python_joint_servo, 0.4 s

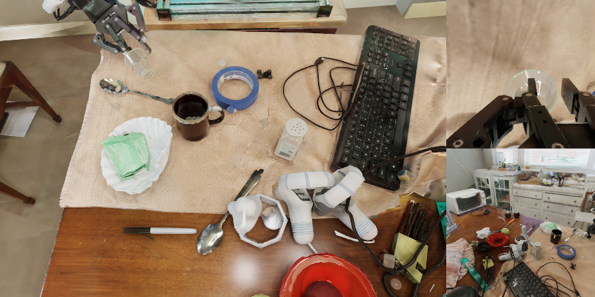R joints -34 19 -23 -140 51 124 -113, 292 -254 45, 29 55 -78, -32 83 46, 33. Camera 816 -60 556, -46 0 -89, 1 100 0
arm.servo_j([-0.595, 0.333, -0.398, -2.443, 0.882, 2.161, -1.969])
arm.gripper.move(0.033)

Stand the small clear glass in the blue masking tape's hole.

arm.servo_j([-0.576, 0.321, -0.413, -2.455, 0.877, 2.171, -1.965])
arm.gripper.move(0.034)
